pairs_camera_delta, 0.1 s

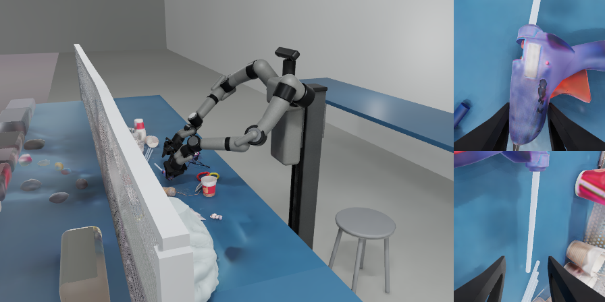R -316 33 2111, -54 84 1, -71 -45 -54, 39. L -277 124 1979, -38 62 69, 81 -13 57, 35. Camera 843, 0 -94 -34

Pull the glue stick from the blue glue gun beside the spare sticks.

R: position x=-17 y=+15 z=+0 rotation rx=-0.1 ry=-0.8 rz=-0.1 | L: grip=-35
